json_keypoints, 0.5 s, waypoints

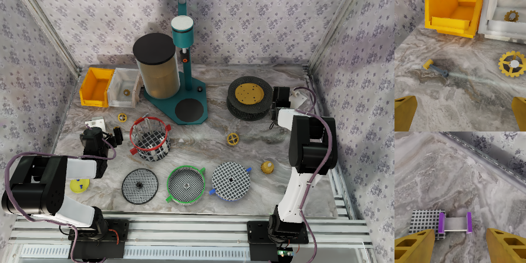R 473 -424 39, 50 -56 -66, -74 -67 2, 50. L 363 354 53, 82 28 -49, 27 -96 -10, 93. Camera -84 -49 877, 48 2 -88, 1 -100 -2
{"right": {"points": [413.3, -356.7, 118.1, 498.7, -400.5, 38.0, 446.9, -447.5, 39.1]}, "left": {"points": [264.6, 320.4, 111.9, 378.8, 300.4, 47.6, 348.1, 408.6, 58.6]}}

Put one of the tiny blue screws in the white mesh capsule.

{"right": {"points": [424.1, -364.1, 113.9, 512.4, -407.9, 37.1, 461.1, -455.0, 36.5]}, "left": {"points": [264.6, 320.4, 112.0, 378.9, 300.4, 47.7, 348.1, 408.6, 58.7]}}
